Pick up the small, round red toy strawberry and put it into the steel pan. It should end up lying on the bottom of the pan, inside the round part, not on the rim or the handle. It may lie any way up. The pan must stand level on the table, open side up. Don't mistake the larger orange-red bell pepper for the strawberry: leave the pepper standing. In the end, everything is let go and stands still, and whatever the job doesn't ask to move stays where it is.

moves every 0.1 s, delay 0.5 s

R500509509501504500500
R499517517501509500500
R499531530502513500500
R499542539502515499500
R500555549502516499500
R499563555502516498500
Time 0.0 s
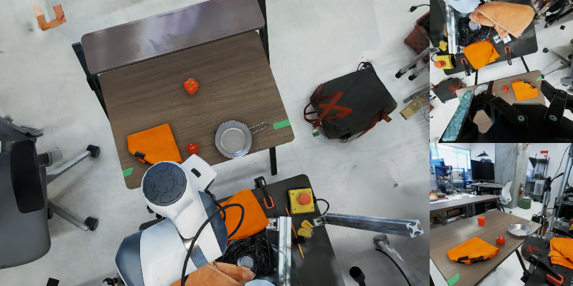C579 R486731260501600492400501497089e541645162

R499570558501515498500
R498573558501515498500
R496573557501515499500
R494573557501516499500
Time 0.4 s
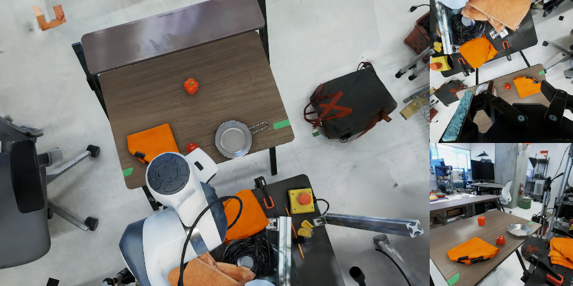C579 R485737266500600494400500505089e540643166

R493574556501516500500
R493575554502516500500
R493576551502516500500
R494577548502516500500
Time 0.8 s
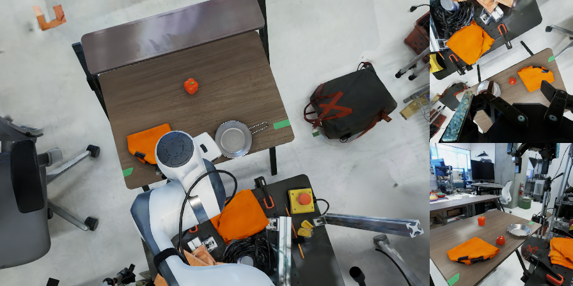C579 R486758283500600496402501522089e533641188

R495571542502516500500
R495565538502516500500
R495554531501511500500
R494544525501506500500
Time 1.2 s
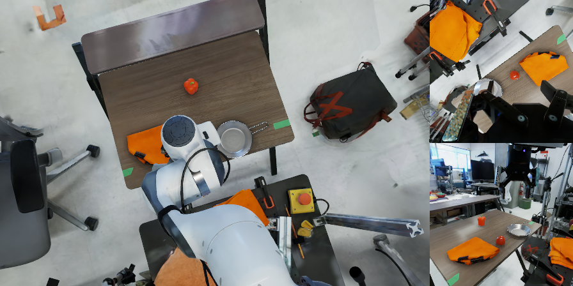C579 R486779297500600498407501536089e529645212

R494531519501503500500
R496521515
R497511511
R498505508
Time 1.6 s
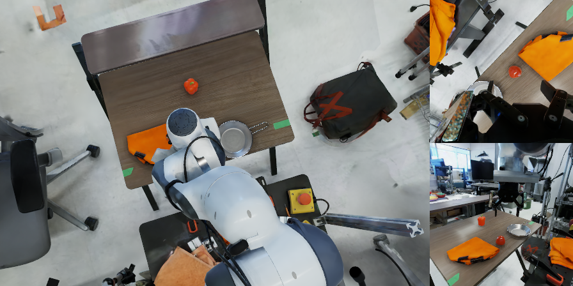C579 R486798306500600498413501549089e526653231

R499501506
R499500504
R500500504
R500500503
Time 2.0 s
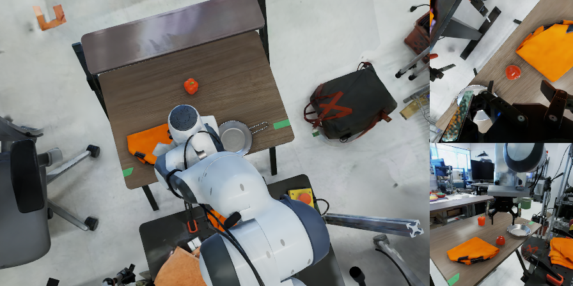C579 R485810311499600498415501553089e524661241

R500500502
hold
hold
hold
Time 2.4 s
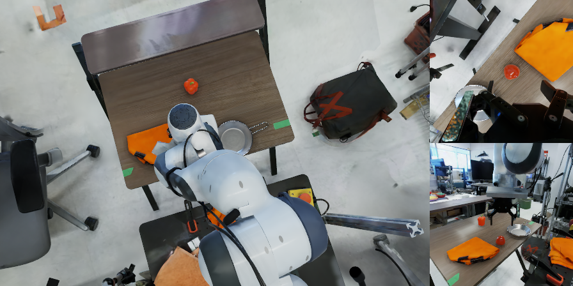C579 R484811312499600498415500553089e524662242

hold
hold
R501512500
R502523499501500500500
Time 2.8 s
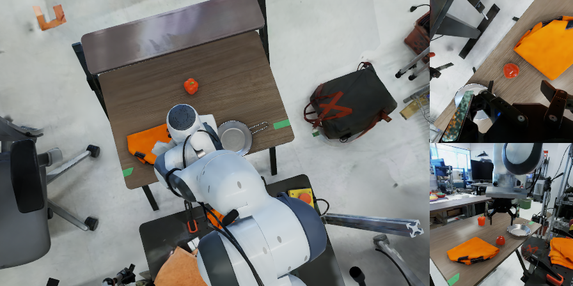C579 R484811313500600499415500553089e523662242

R502534499
R501539499
R500531499
R499526501
R498521503
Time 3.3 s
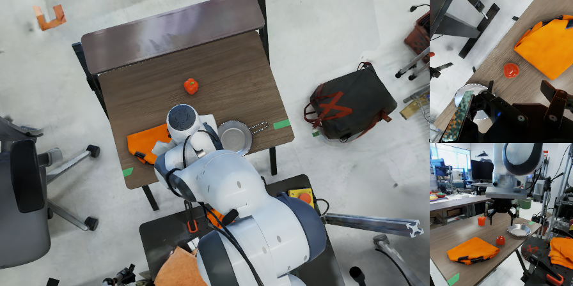C579 R485811313500600499416500554089e523663242

R498518504501501499500
R499514504
R499513503
R499511502
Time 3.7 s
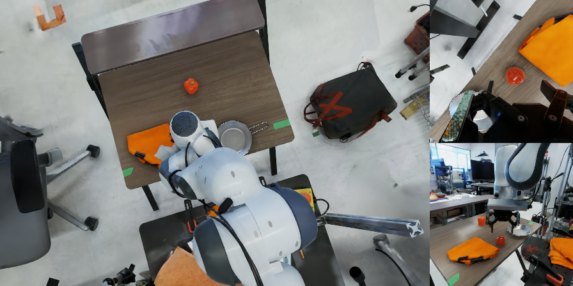C579 R485822312500600500416500554089e521668247

R499510502
R499509502
R499509502
R499509502
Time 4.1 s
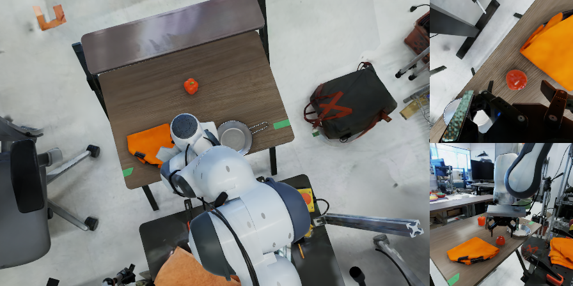C579 R485827312501600501416500554089e519672250

R500507502
R500506502
R500503502
R499501502
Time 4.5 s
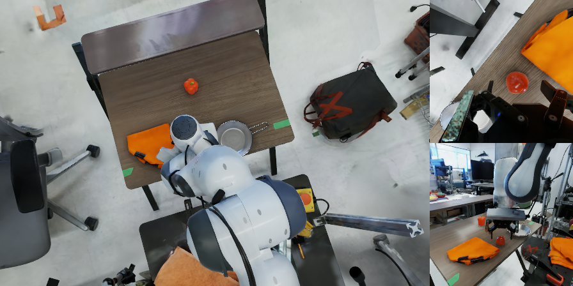C579 R485830312501600501416500554089e518674251

hold
hold
R500500501500500500460
R500501500499500500460
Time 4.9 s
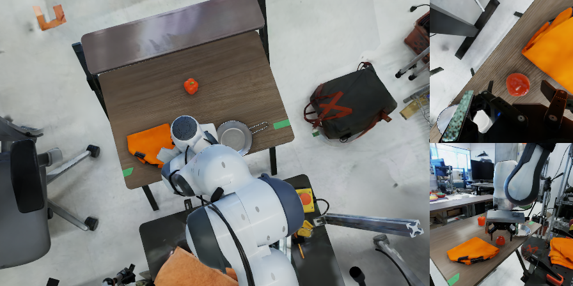C579 R485832313501600501416500554089e518675252

R501501500499500500460
R501500499499500500460
R501500499499500500460
R501499499499500500460
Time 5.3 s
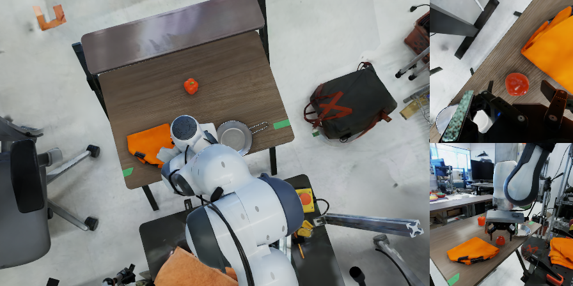C579 R485832313501600501416500554087e517676252

R501499499499500500460
R501499499499500500461
R501500498499500500462
R501500499499500500462
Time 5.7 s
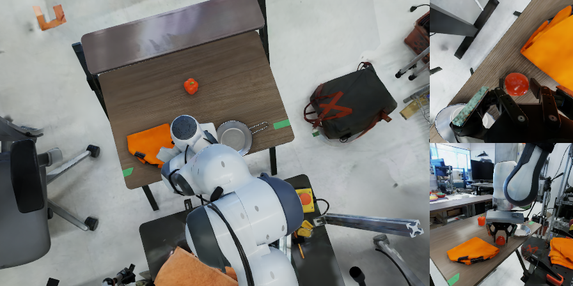C579 R485832313501600501416500554055e517676252

R501500499499500500462
R500491499
R500482499
R508471501
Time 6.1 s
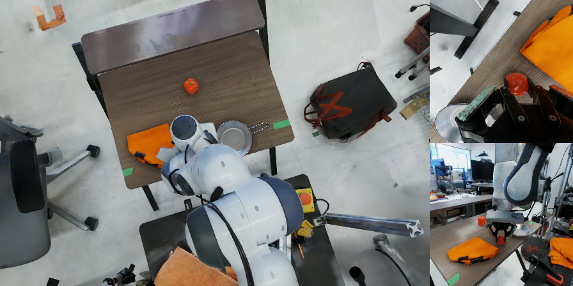C579 R485832313501600501416500554038e517676252

R516461502
R534460504
R549463504
R560473504499498502490
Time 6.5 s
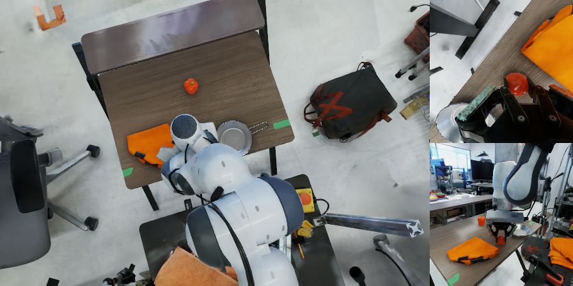C579 R485832313501600500416501554038e518675252

R565481503499498502490
R559490502499498502490
R551496501499498502490
R537501500499497502490
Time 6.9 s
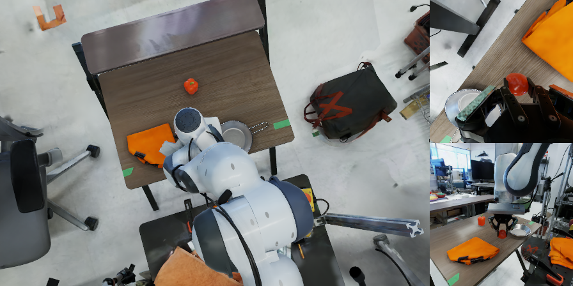C579 R491825317502600500417501555038e522672250

R527503500500498502490
R516505499
R508507499
R501506499
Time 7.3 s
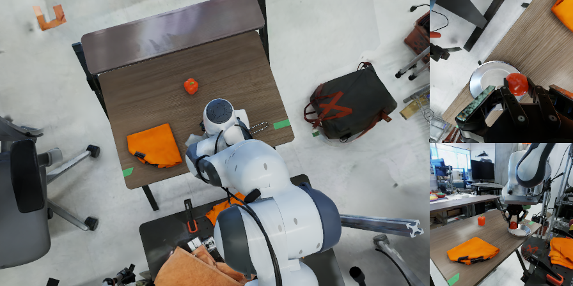C579 R509821320502600500417501555038e531668249

R497504500
R496501501502498502490
R496500502502498502490
R496500502
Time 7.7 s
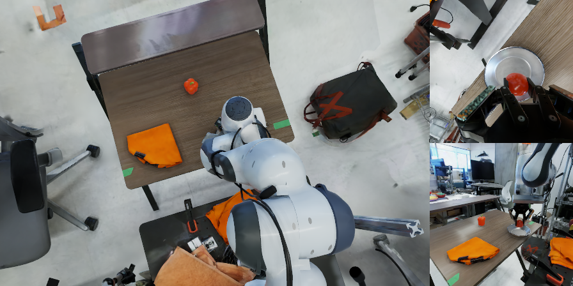C579 R521822321501600499416502555038e536668249

R497500500
hold
hold
hold
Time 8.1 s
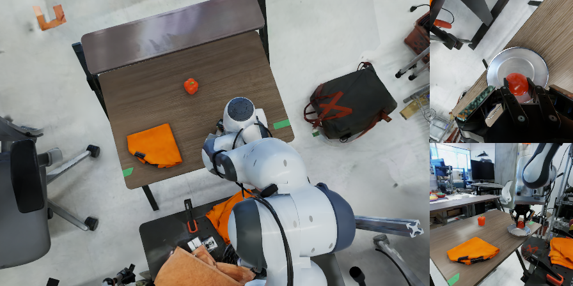C579 R523823320501600498416502554038e537669250

hold
hold
hold
hold
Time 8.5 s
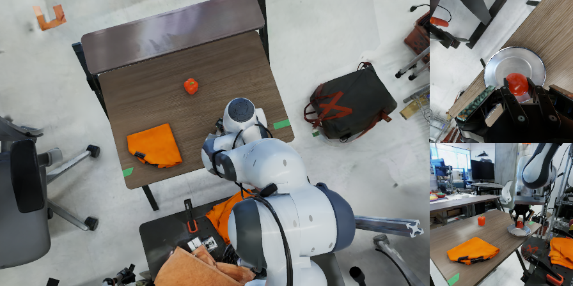C579 R522823321500600499415500553038e537669250

R501506501
R501513502
R501519502
R502523503
R503521504
R503518506500501498490
R503513508
R503510508
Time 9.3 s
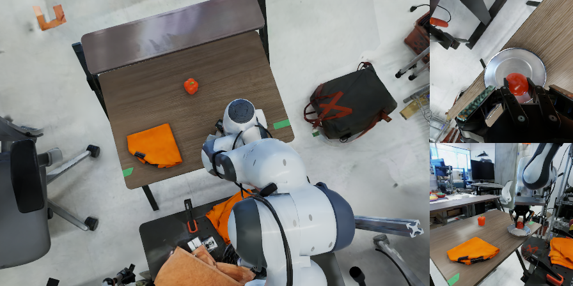C579 R521824320499600499415500553038e537669250

R502507508
R502505507
R502504507501500498526
R502503507501500498526
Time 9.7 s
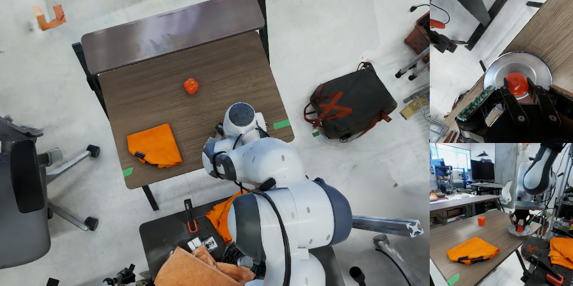C579 R521829319499600499416500554038e537672253

R502503505501500498526
R501502503500501499518
R501496502500501499509
R501489501
